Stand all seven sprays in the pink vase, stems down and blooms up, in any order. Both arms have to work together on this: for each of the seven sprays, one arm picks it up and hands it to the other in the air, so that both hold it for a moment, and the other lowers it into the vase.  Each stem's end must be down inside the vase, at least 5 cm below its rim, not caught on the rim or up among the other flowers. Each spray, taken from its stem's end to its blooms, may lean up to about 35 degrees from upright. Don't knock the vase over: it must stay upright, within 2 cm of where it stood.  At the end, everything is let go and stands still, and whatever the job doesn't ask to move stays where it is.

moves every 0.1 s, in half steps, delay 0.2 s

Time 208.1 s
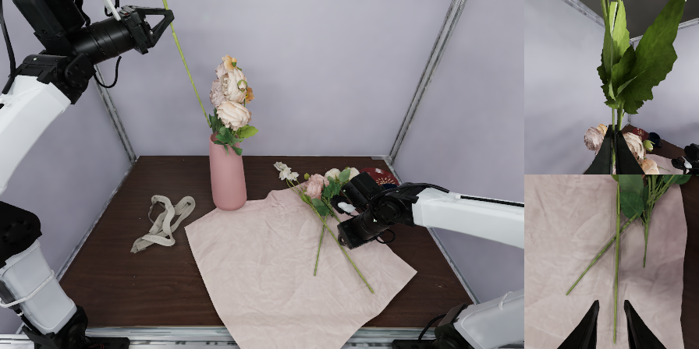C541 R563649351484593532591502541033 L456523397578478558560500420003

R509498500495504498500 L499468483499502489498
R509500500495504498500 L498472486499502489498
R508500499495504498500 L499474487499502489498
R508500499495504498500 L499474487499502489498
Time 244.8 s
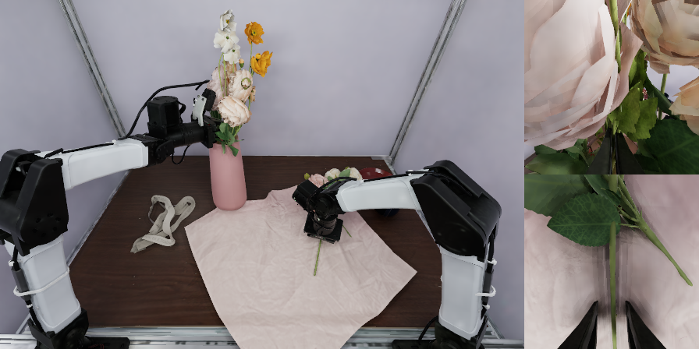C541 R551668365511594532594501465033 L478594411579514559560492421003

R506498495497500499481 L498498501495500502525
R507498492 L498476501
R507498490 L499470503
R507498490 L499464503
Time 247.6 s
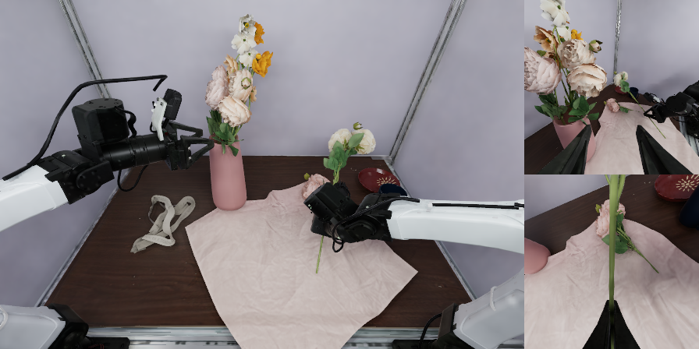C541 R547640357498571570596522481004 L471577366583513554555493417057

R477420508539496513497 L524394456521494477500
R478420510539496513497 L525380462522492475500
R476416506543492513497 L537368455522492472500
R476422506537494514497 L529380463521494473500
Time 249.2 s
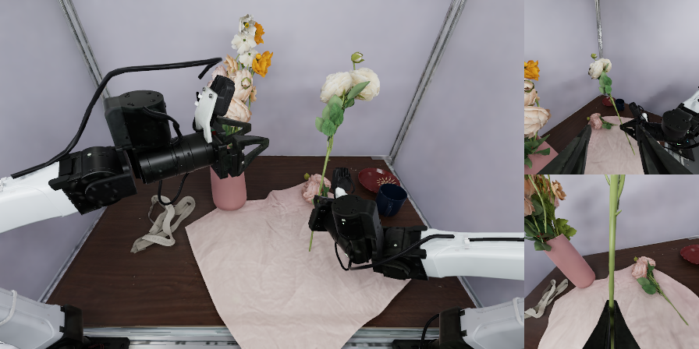C541 R537616359474521594594527520004 L499562345585506552552499414057

R444386508559464513497 L479414497512496473500
R446392507557464509497 L480414496512496473500
R447398504556462507497 L480414496512496473500
R449400499553462506497 L480414496512496473500
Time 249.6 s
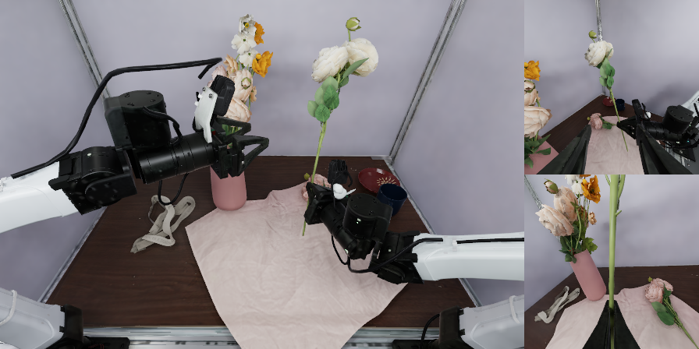C541 R531606363461501592590521538004 L499562345585506552552499415057

R456410496547466507497 L480414496512498473500
R461414491543468507497 L480414496512498473500
R464414488540472510497 L482414495512498473500
R468416488536474512497 L482414495512498473500
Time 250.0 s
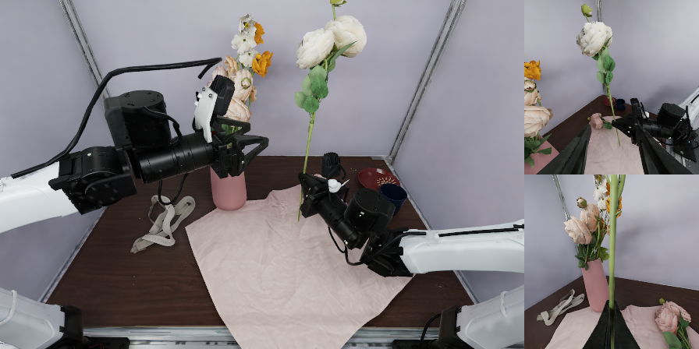C541 R526601366450489586585512551004 L499562345585506552553499415057

R469418490533476514497 L482414495512498473500
R474416490531478515497 L482414495512498473500
R474412492531480515497 L482414495512498473500
R476410491533480514497 L482418495513498475500
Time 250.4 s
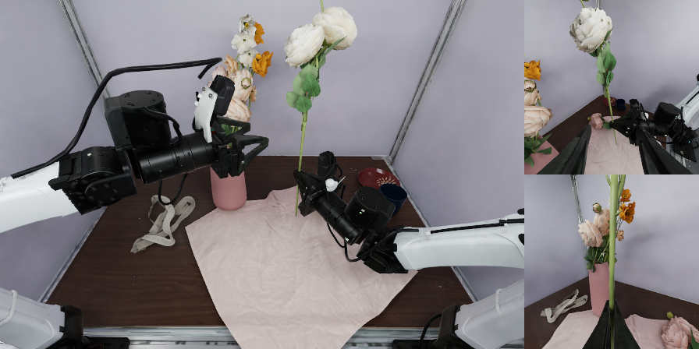C541 R523599367442483580581504559004 L499562345585506552553499415057

R480416489529484515497 L485434496510498478500
R483424488525486515497 L488454497508498483500
R487430486521488517497 L488466497505498487500
R490430487518490516497 L488470497506500489500
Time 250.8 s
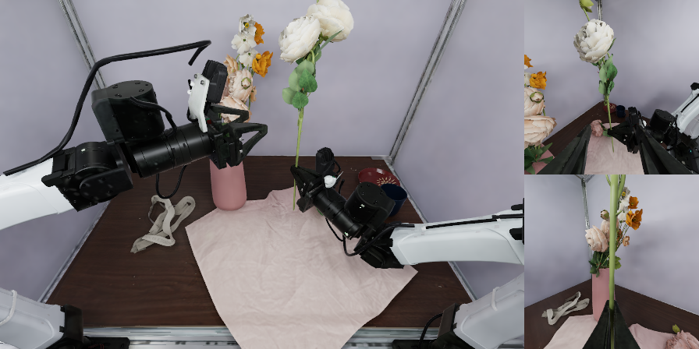C541 R521596368438479575577500564004 L499556345585499553553499415057

R491432489518492516497 L489470496504500489500
R491434491516492517497 L489472496504500489500
R491434491516492517497 L489472494504500489500
R491434491516492517497 L489472496504500489500
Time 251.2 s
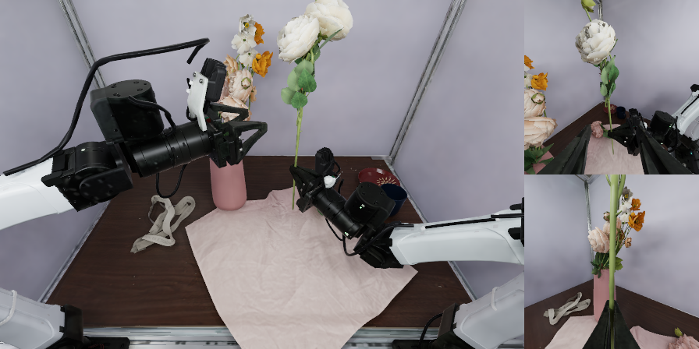C541 R520595367436478574576499565004 L499555345585498553553499415057

R491434491516492517497 L489472496504500489500
R493434490516492517497 L489472496504500489500
R494434492516492517497 L489472496504500489500
R494434492516492517497 L489472496504500489500
R494434492516494517497 L489476496504500489500
R493434490516494517497 L492482497503500492500
R493434490516494517497 L497492497
R494434492516494517497 L502504499
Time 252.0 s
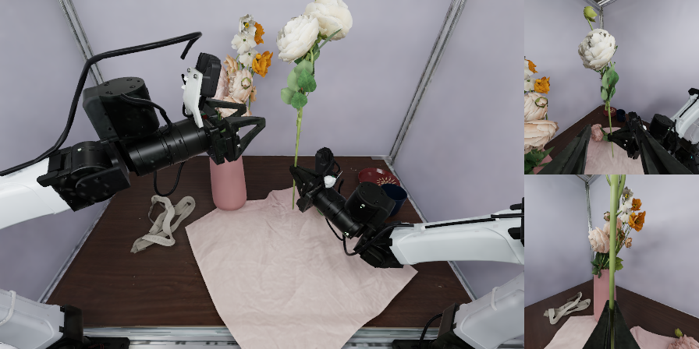C541 R520595368436478574576499565004 L498552345585494553553498415057

R494434492516494517497 L505510502
R494434492516494517497 L503512503
R494434492516494517497 L503512503
R494434492516494517497 L503512503
R494434492516494517497 L503512503
R494434492516494517497 L503512503
R494434492516494517497 L503512503
R494440492514494516497 L503512503
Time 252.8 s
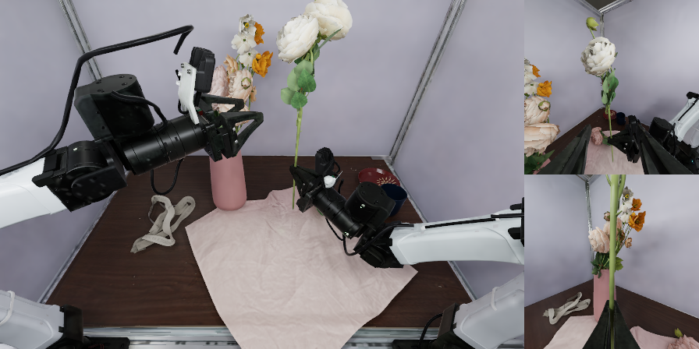C541 R520595368436477573576498565004 L497550345584491553553498415057

R496458491510494513497 L503512503
R498482495505496506497 L503512503
R498496496 L503512503
L503512503
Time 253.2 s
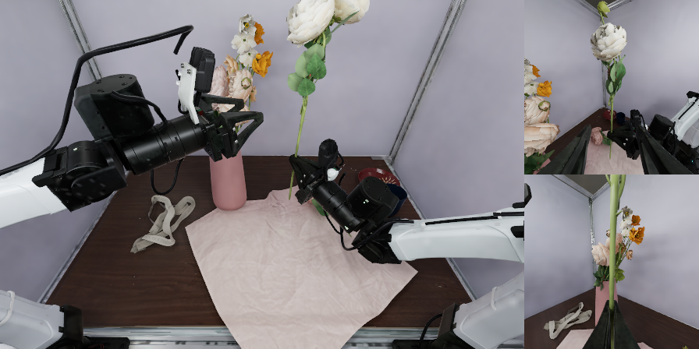C541 R519587367437469571575499567004 L497550345584491553553498415057

L503512503
L503512503
L503512503
L518512511
L531512519
L555510534500500504500
L576508547
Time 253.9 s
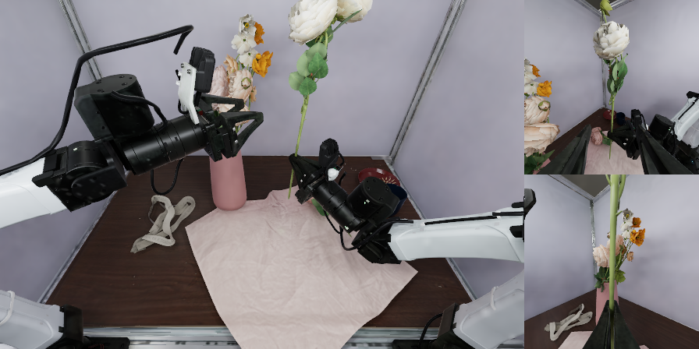C541 R519587367436468570574499567004 L498550345584491553553498415057

L564506539
L562506540502500505500
L560502541
L545494532
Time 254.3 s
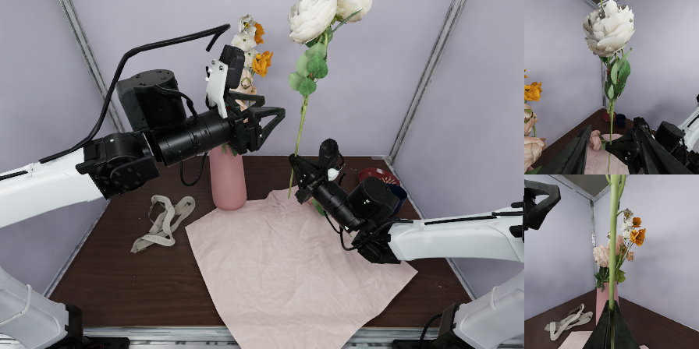C541 R519587367436468570574499567004 L507551350584493553553498415057

L549504535
L546516534501500508500
L541508532502500505500
L538512531501500508500
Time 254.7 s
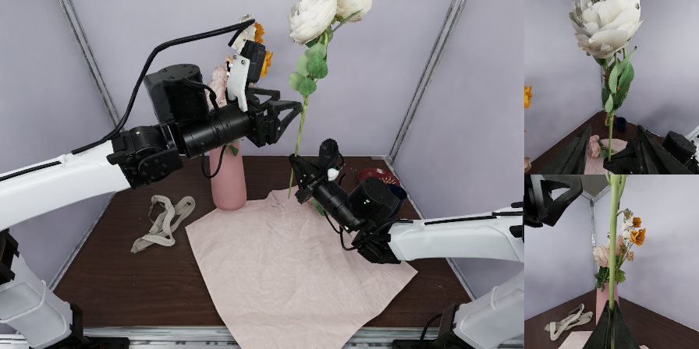C541 R519587367436468570574499567004 L514549355584492553553498415057

L535520528500500509500
L530516528501500508500
L527520525501500511500
L523524522501500511500
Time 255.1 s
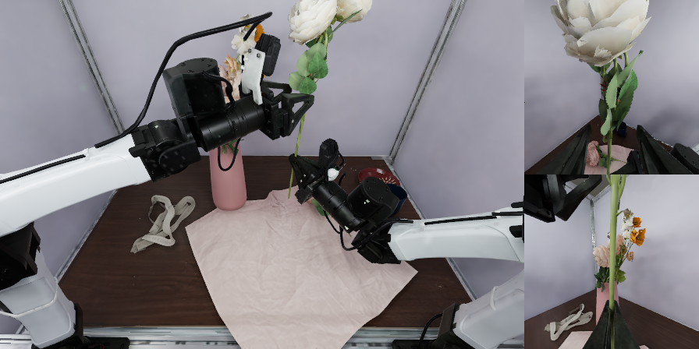C541 R519587367436468570574499567004 L519548357584490553553498415057

L523524521501500511500
L523524521501500511500
L523524522499500512500
L521526521499500512500
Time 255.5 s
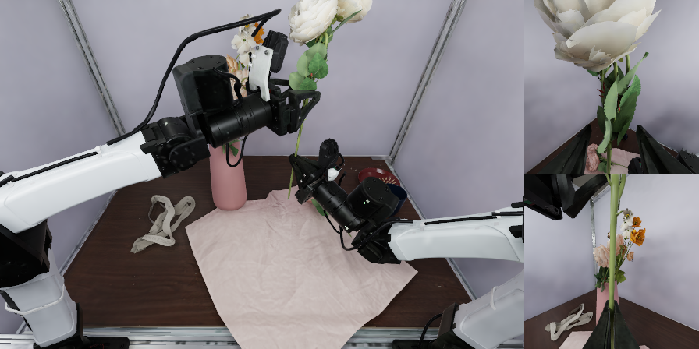C541 R519587367436468570574500567004 L522547359584489553553498415057

L515528518499500512500
L511530515499500512500
L508528514499500512460
L508528514501500511460
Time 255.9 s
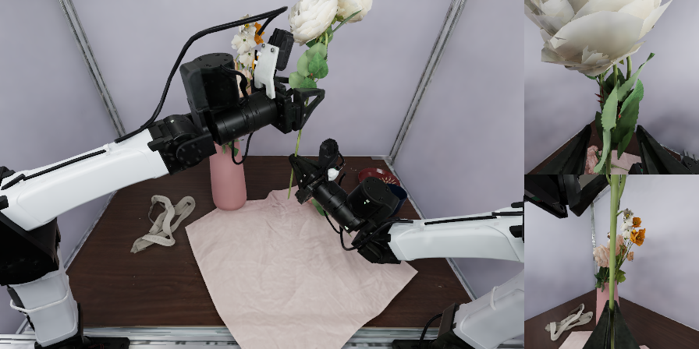C541 R519587367436468570574500567004 L524547361584489553553498415057

L508528514501500511460
L508528514501500511481
L508528514501500511489
L509528511498502510500
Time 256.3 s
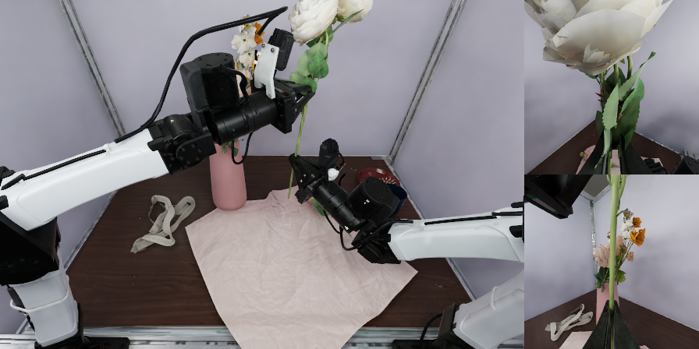C541 R519587367436467570574500568004 L524547361584490553554499416008

L509528511495502509500
L509528511495502509500
L509528511495502509500
L509528511494502507498
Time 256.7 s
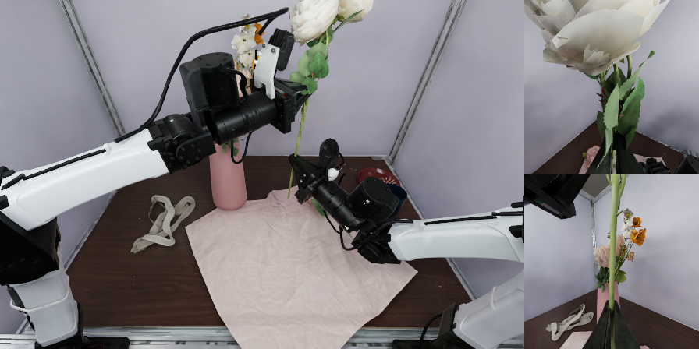C541 R519587367436467569573500568004 L524547361584490553554501416003

L509528511494502507498
L509528511494502507498
L509528511494500507498
L511528510494500507498
L511528510494500507498
L510526508494500507498
L510528508494500507498
L509526509494500507498
L509526509494500507498
L510526508494500507498
L510528508494500507498
L510526508494500507498
L510528508494500507498
L510526508494500507498
L510526508494500507498
L510526508494500507498
L510526508494500507498
L510526508494500507498
L510526508494500507498
L508526507496502506498
L507526506496502506498
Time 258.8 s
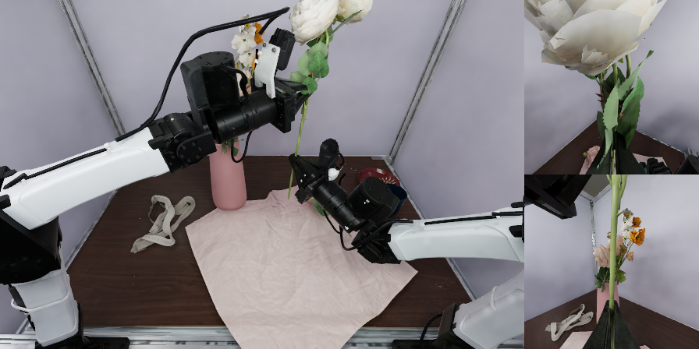C541 R519587367436468570574500568004 L524547362584490553554501416003

L506524504495502504498
L506524504495500504498
L506524504495500504498
R500498500500500500531 L506524504495500504498
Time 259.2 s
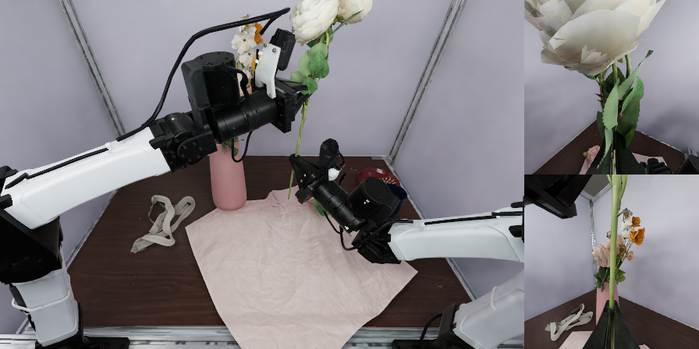C541 R519587367436468570574500567004 L524547362584490553553501415003

R500498500500500500531 L506524504495500504498
R500498500500500500525 L506524504495500504498
L505518502
L502508499
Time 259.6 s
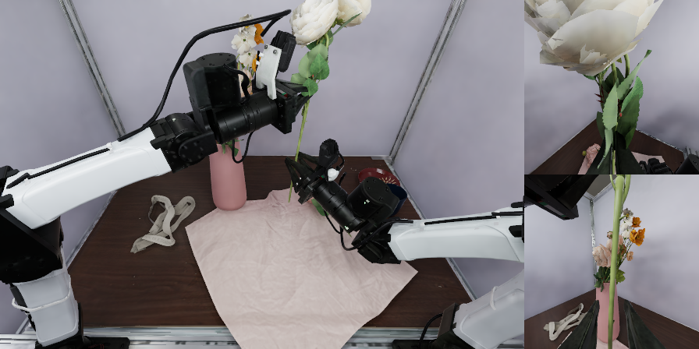C541 R519587367436468570574499567033 L525549362584492553553500415003

hold
hold
L499496498
R508502490495498502500 L499496498
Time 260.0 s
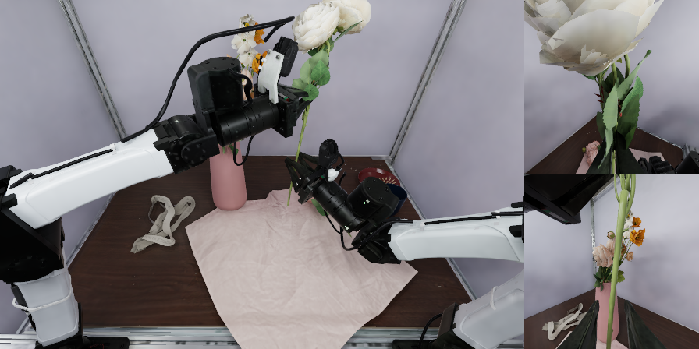C541 R519587367436468570574498567033 L525551362584494553553500415003

R519504478493500499500 L499496498
R539512460484502494500 L493490499
R557516446479502492500 L486484498504498498498
R550514451480502494500 L484482499
R549538478470506487500 L462460498505492498498
R543570507460508479500 L441436496506490495498
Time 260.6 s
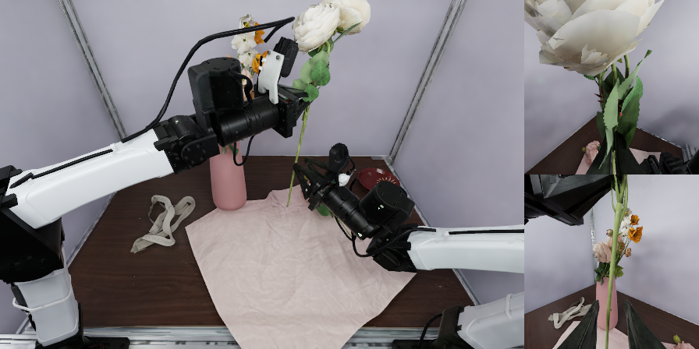C541 R525587361436472571575499567033 L525551362584494553553500415003

R527578516463506477500 L441436496506490495498
R530580522461506476500 L422412494509486491498
R530576523461506478500 L412396494512484488498
R532570523462504480500 L409394493512482488498
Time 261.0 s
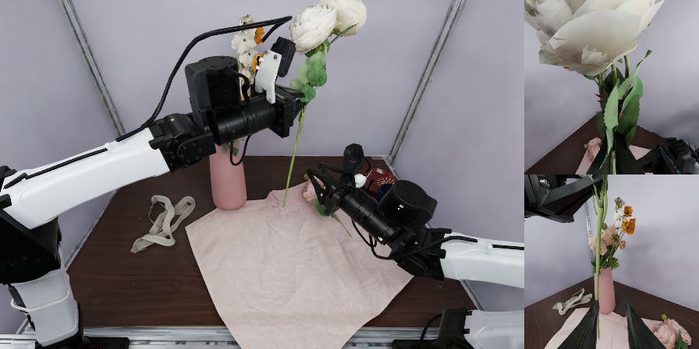C541 R532590359437485576577502564033 L523551363584496555555500416003

R534558522463504482500 L403384494514482487498
R532548518464502483500 L398382494514480487498
R527538516467502486500 L402388492515482489498
R527534516467502486500 L398394494515480489498
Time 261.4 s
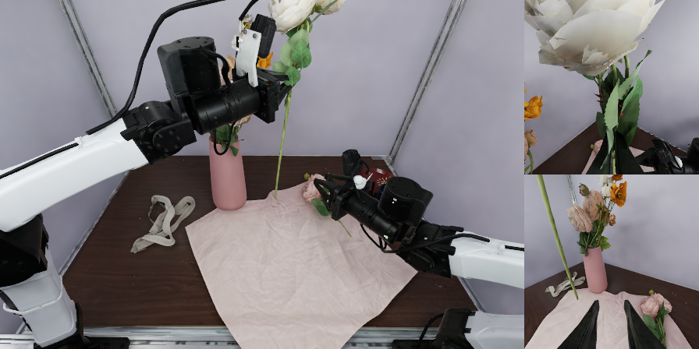C541 R539602363440506580580504559033 L515542363580492560560500420003

R529536515467502486500 L395402495513480490498
R529532515468502488500 L399410495512480492498
R530534517468502488500 L394412498514478492498
R528538518466502487500 L389414498514478492498
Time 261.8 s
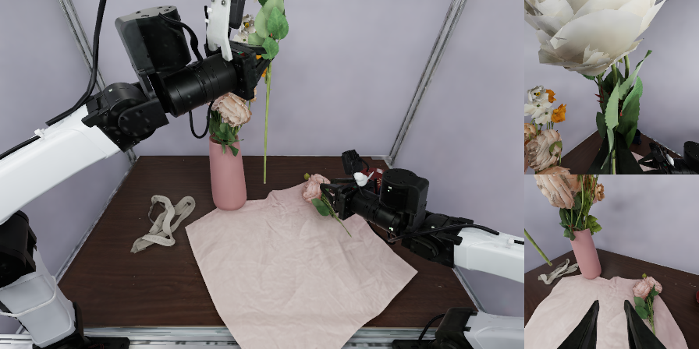C541 R544609365444521580582505556033 L506532364575487564565500424002

R525538517467500486500 L394422498514478492498
R525542517467502484500 L387424499513478490498
R527542516467502484500 L387426499515478489498
R526538514467502486500 L392432499513478490498
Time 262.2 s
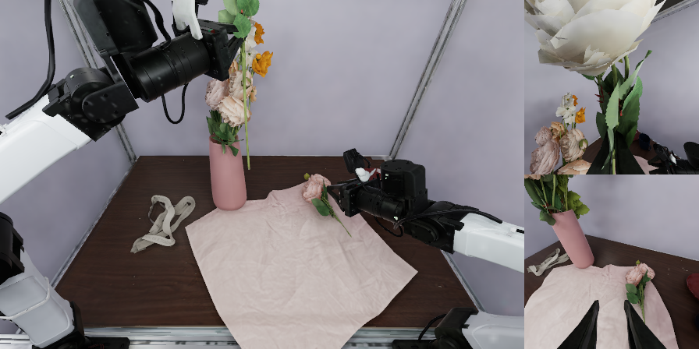C541 R551615369450539577585507552033 L493524366568483571572500431002

R529540515467502484500 L389438502513478490498
R529542515468500484500 L391446506514476492498
R526538514470500483500 L400456508512478492498
R528544514469500481500 L408464524510476493498
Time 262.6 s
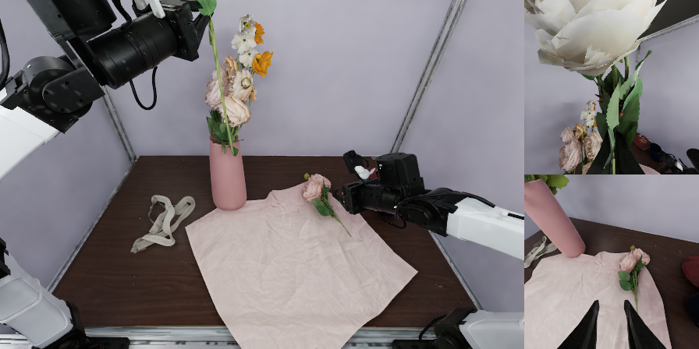C541 R556622371456555571588509547033 L479516368560476577579499439002

R528546514468500482500 L417468540512474492498
R525540513470500483500 L430472543512476492498
R525546511470500483500 L458484557509478491498
R521550508468500482500 L489498569506480493498
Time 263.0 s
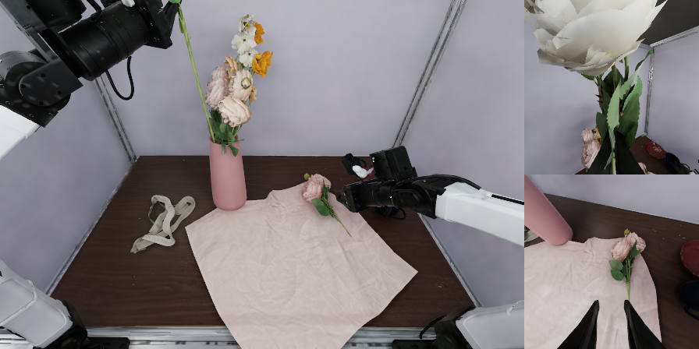C541 R562629373464569562590508543033 L466512374549473583586498448002

R519544507471500485500 L506508572503484497499
R521552508468502484500 L510508570503484497499
R520552506470502483500 L498492549506486495499
R519550507472504482500 L486468528511486491499
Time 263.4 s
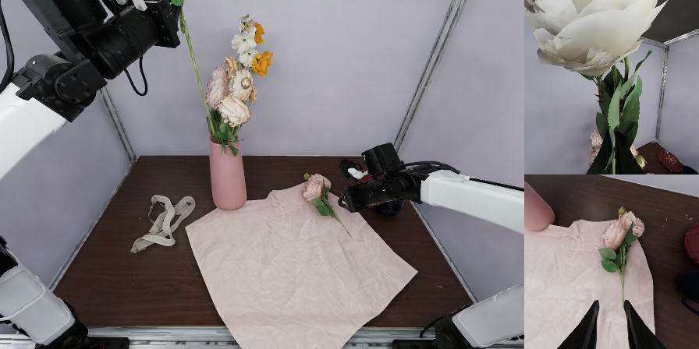C541 R565636375471580553591507541033 L465515384542472586589497455002

R513532505481502487500 L479454507513490490499
R514524502483502488500 L476454500514492492499
R515518504487502491500 L477460497512494492499
R514518507489502490500 L479466498511494495499
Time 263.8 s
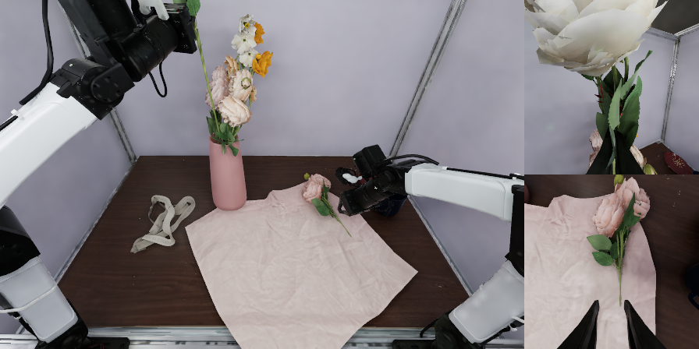C541 R567645375477588541592506538033 L468520392539475589591497459002

R514520507489502490500 L483468501509494496499
R513518505489502490500 L485470500509494496499
R511510506491502491500 L485470500509494496499
R510510508491502491500 L483472497509494496499
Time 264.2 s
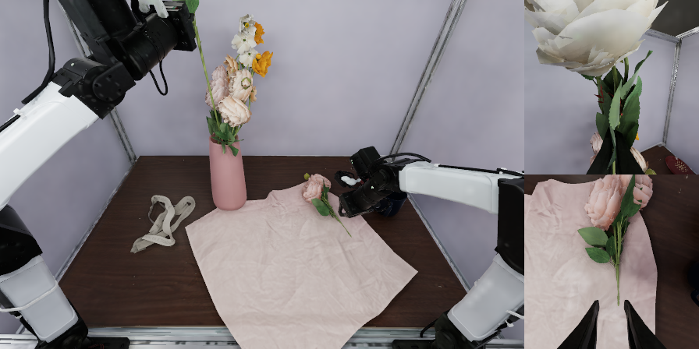C541 R569648375481592535593506537033 L468519393537473589592496460002

R511512506491502491500 L482470495509496496499
R511510504492502493500 L483468492509496496499
R510506502493502494500 L483470492509496496499
R508500503496500495500 L483470492509496496499
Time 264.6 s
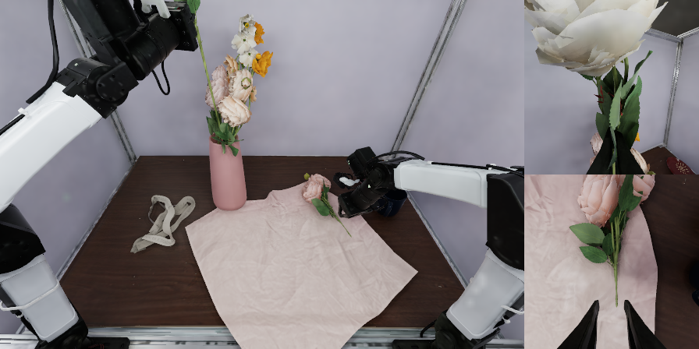C541 R569651376483594531593504536033 L468519394536473589592496461002

R506496504 L483470492509496496499
R504496505 L483470492507496497499
R506496504 L483472492507496497499
R504496505 L485474491507496497499
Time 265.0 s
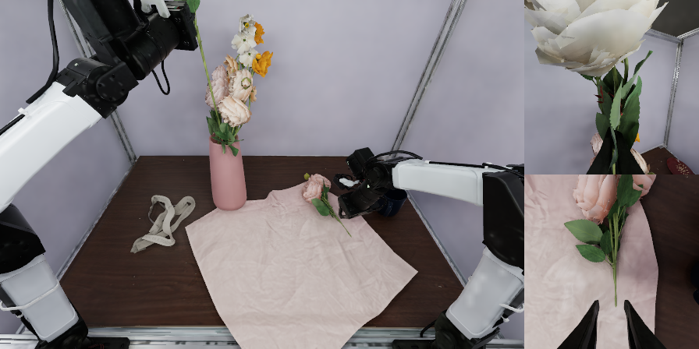C541 R570651375484594530593504536033 L468518394536473589592496461002

R504496505 L487480495506498499499
R504496505 L489482496506498499499
R504496505 L489482496
R504496505 L489482494506498499499
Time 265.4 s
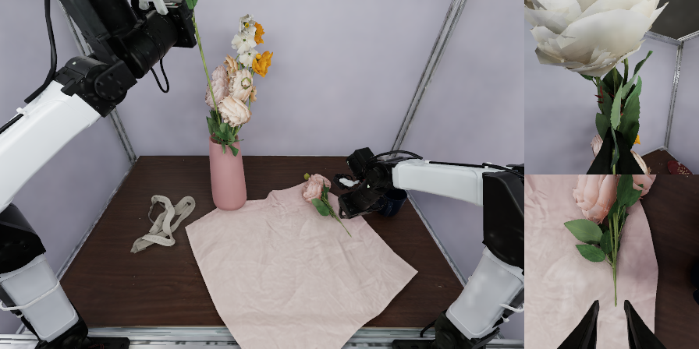C541 R570651375484594530593504536033 L467517394535472589592495462002

R504498505 L489484496
R504500500 L489484496
R504500498 L489484496
L491486495
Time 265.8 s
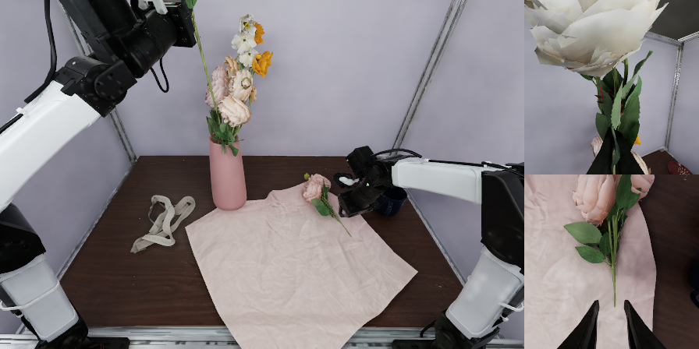C541 R570651376485594529593504536033 L467517394535471589592495462002

L491486495
L491486495
L491486495
L491486495
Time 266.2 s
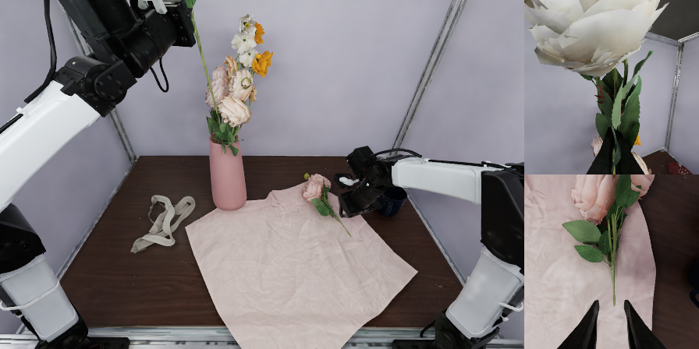C541 R571651376486595529593503536033 L467517394535471589592495462002

L491486495
L491486495
L491486495
L491486495
L493488494
L495488494
L497488493
L497490493
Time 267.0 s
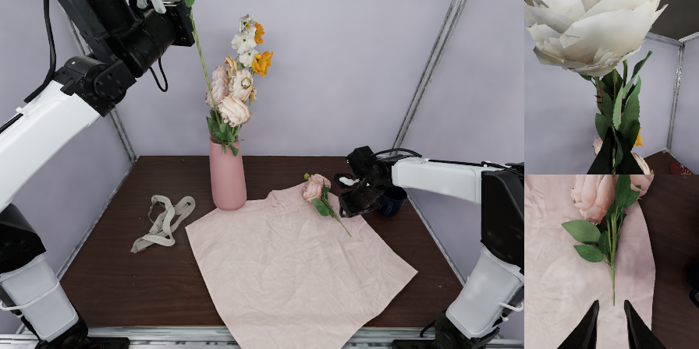C541 R571651376486595529593503536033 L466516394534470589593496463002

L497490493
R499512503 L495502498
R500524504 L490514502500500500499
R499546512 L487540510500498500499
R499564516500498500500 L484562514498498501499
R498572514 L492572512497500499499
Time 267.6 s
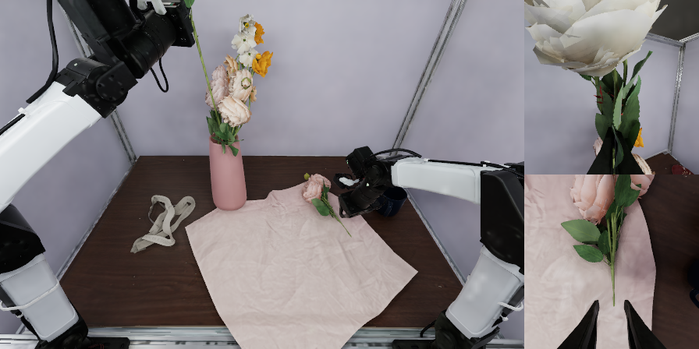C541 R571652376486595529593503536033 L465518395534470589593496464002

R499570507 L500566509
R498552505 L504542500505504496499
R496542506 L506544499505504496499
R496542506 L506546499502504495499
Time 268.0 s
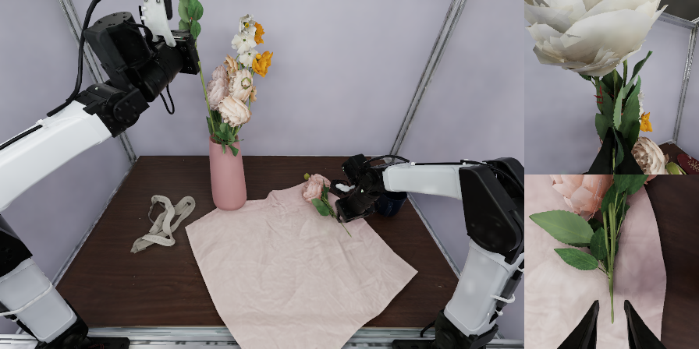C541 R571660378487595527593503536033 L465533400532476592594498466002

R498542501 L505540496502504495499
R499540498 L506548499500504496499
R498536496 L510552502500506496499
R499528498 L507546501500506496499
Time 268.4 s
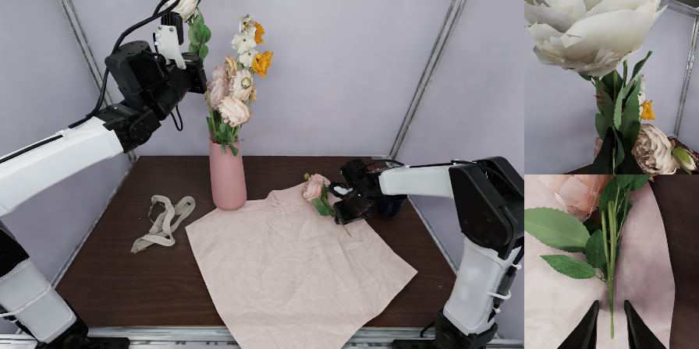C541 R570664380486595528593503537033 L467544403533478592594499466002

R499526494 L508554503498506496499
R500522491 L509560505498504495499
R502520490 L510556507498504495499
R502518490 L510568508495504494499
